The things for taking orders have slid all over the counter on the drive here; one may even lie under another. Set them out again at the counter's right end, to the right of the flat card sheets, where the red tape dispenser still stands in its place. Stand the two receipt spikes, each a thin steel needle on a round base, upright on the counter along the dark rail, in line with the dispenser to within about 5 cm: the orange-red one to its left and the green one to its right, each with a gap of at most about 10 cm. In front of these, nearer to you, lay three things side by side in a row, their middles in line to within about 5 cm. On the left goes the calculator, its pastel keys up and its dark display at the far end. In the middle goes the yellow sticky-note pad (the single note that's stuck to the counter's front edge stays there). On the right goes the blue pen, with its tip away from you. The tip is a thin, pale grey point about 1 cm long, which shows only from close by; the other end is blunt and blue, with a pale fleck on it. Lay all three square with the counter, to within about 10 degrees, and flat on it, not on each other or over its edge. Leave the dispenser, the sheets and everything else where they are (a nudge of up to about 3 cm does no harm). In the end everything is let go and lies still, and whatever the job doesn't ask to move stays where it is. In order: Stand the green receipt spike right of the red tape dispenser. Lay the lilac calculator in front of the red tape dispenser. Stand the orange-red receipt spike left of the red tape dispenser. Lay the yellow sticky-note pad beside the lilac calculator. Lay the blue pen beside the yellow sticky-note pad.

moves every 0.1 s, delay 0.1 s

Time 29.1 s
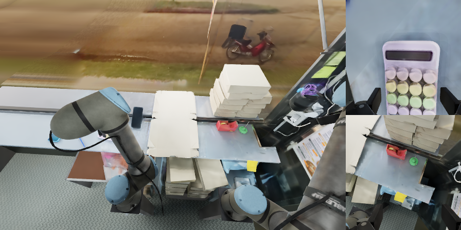C551 R647609331490592539595497530087 L380730389495598479524521595088

L500508500
L500507498
L499506497
L499503496
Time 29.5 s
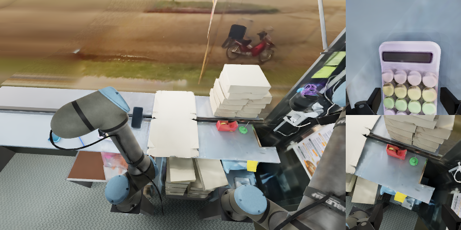C551 R647609331490592539595497530087 L380732389495598479524521595088

L499502495501500500500
L499502496504500499500
L499502498507500499500
L499503499508500498500
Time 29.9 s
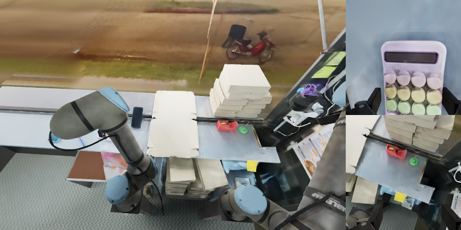C551 R647609331490592539595497530087 L380733387496598482524519595088

L500503499508500498500
L500503500508500498500
L500503500509500498500
L500503500508500498500
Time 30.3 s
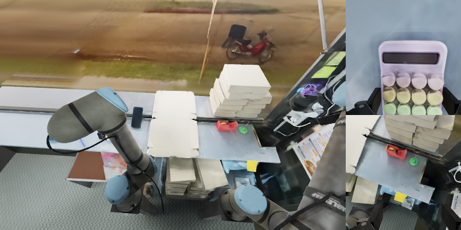C551 R647609331490592539595497530087 L380735387498600492524508597088

L499503500507500498500
L500501500504500499500
hold
L500499500500500500460
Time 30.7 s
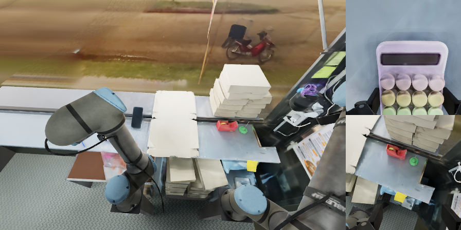C551 R647609331490592539595497530087 L380736387501600499524500597088

L499499500500500500460
L499499500500500500460
L500500500500500500460
L500500501500500500460
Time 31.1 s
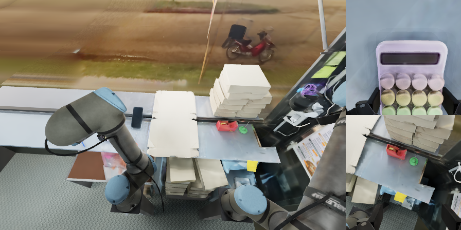C551 R647609331490592539595497530087 L380736387501600499524500597087

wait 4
L500497500
L500495500
L503481502500501501490
L506470504500502501490
L517458503501508501490
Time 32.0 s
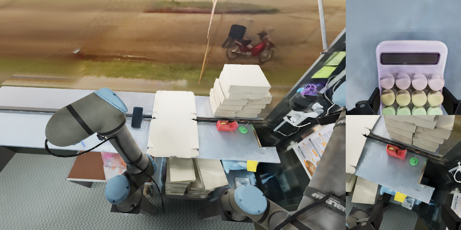C551 R647609331490592539595497530087 L380732387501600499525501597087

L526455500500513500490
L536453497501518500490
L540454495500519500490
L540456494501520500490
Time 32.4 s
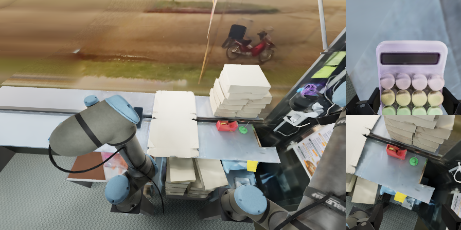C551 R647609331490592539595497530087 L390716387500600499540500592086

L540458493500520500490
L529466495500515500490
L521475497500510500490
L509488499500505500490
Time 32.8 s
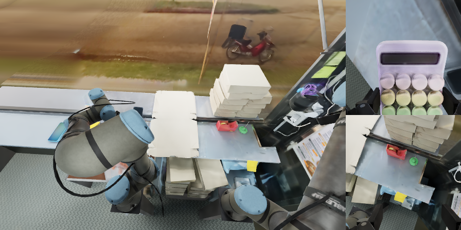C551 R647609331490592539595497530087 L403703385501600499559500581086

L504495500
hold
hold
hold
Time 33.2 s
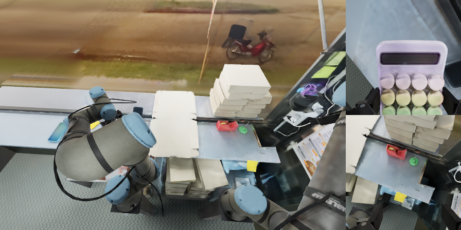C551 R647609331490592539595497530087 L405701385501600499562500579086

L503500502
L511500509500502500490
L524501518500505500490
L539502527500509500490
L555503533500512500490
L570504537500514500490
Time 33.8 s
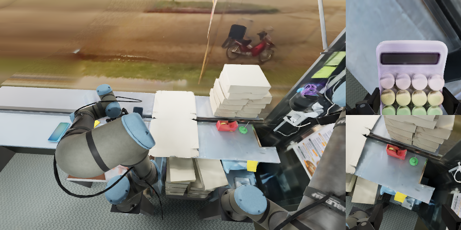C551 R647609331490592539595497530087 L414701392500600499567500574086

L585505537500516500490
L599507534500517500490
L613509528500519500490
L624512519501519500490
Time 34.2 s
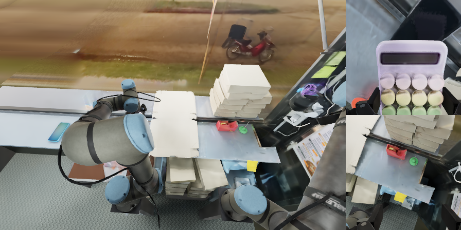C551 R647609331490592539595497530087 L446703405500600499581500559086

L633513506501520500490
L639515492500521500490
L641516478500521500490
L640518464500521500490
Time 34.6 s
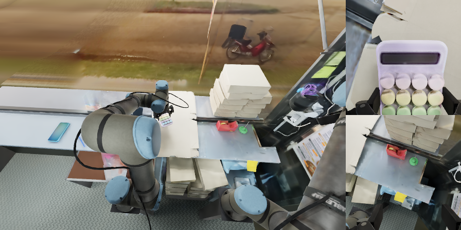C551 R647609331490592539595497530087 L494708406500600500593500536086

L633518451500519500490
L624519441500519500490
L611518434500517500490
L597517432500516500490
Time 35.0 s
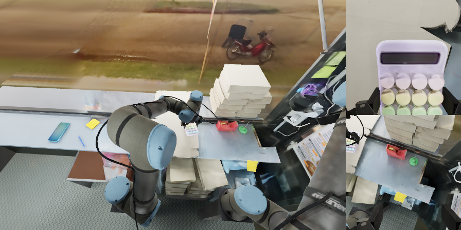C551 R647609331490592539595497530087 L541714388500600500599500512086

L581515435500513500490
L564514442500511500490
L545511454500508500490
L527507471500505500490
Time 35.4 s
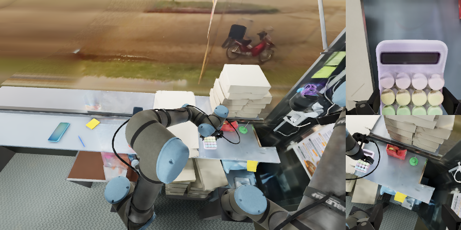C551 R647609331490592539595497530087 L569719366500600500600500496086

L511503488
L503501497
hold
hold
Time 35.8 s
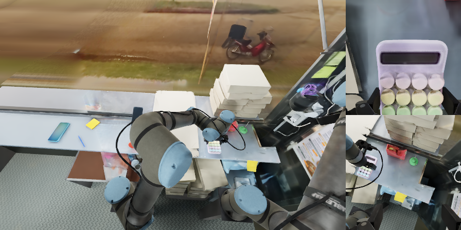C551 R647609331490592539595497530087 L574721361500600500600500493086

hold
L500502502
L500505504
L500509507
L501510509
L501511510
L501511511
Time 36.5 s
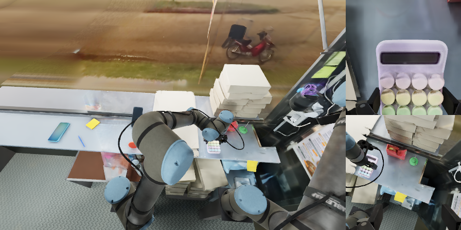C551 R647609331490592539595497530087 L574724363500600500600500493086

L501512511499499500490
L501511511
L501511510
L501511510
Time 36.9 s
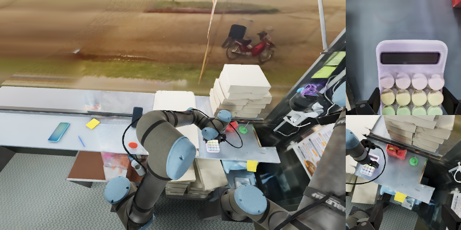C551 R647609331490592539595497530087 L574728366500600499600500494086

L501512510
L501512510
L501509508
L501507506
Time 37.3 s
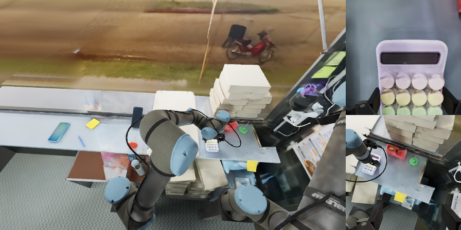C551 R647609331490592539595497530087 L574732370500600499600500494086

L500505503
L500505501
L500503500
L499504500
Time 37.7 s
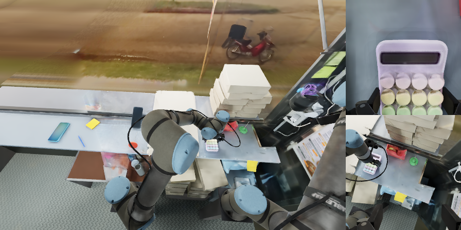C551 R647609331490592539595497530087 L575734371500600499600500494086

L499502500
L499502500
L500501500500500500514
hold
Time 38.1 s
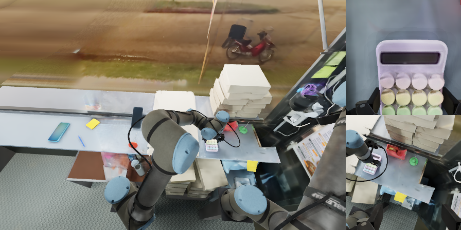C551 R647609331490592539595497530087 L575734371500600499600500494086

hold
hold
L499498500
L499495500
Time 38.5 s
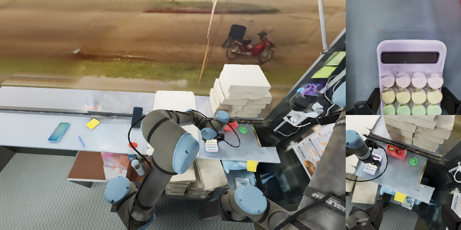C551 R647609331490592539595497530087 L575735371500600500600500494088

L500484500
L501474500
L502459501
L501452501
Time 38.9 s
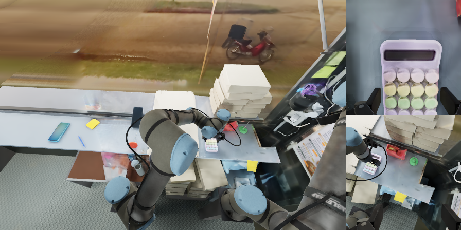C551 R647609331490592539595497530087 L574729371499600499600501494088

L501456501
L501466501
L501483501
L502490501
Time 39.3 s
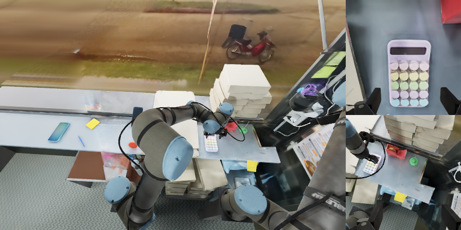C551 R647609331490592539595497530087 L574716371499600499600501494088

L501497501
L501497501
L501498501
L501498501
L501498500
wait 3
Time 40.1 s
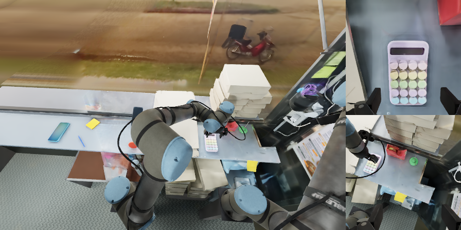C551 R647609331490592539595497530087 L575715371500600499600500494088

hold
L493500505499500501500
L475500519498500503500
L446500538496499506500
L416500552493498508500
L388499557490498510500
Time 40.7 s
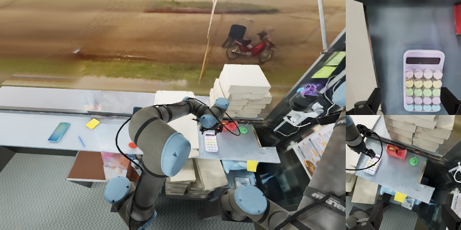C551 R647609331490592539595497530087 L563714379495600496600504494088

L367497555486498510500
L351494545483498509500
L401496524488498505500
L398493513486498503500
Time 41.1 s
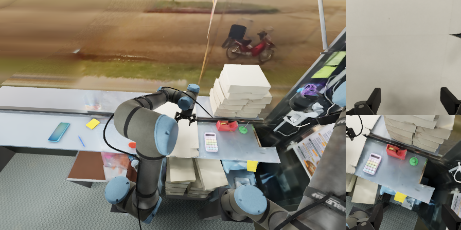C551 R647609331490592539595497530087 L517713398484597479599515495088

L386490503483498502500
L397491502485498501500
L405490490485498499500
L403487480484497496500
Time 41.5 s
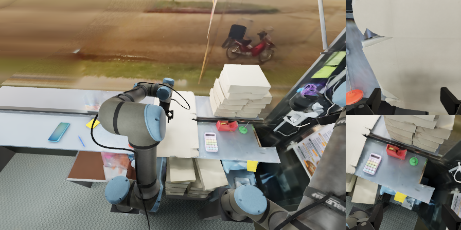C551 R647609331490592539595497530087 L481710399483591462599516495088

L375481469478496493500
L396480462481496491500
L419483463484497491500
L442486468489497492500
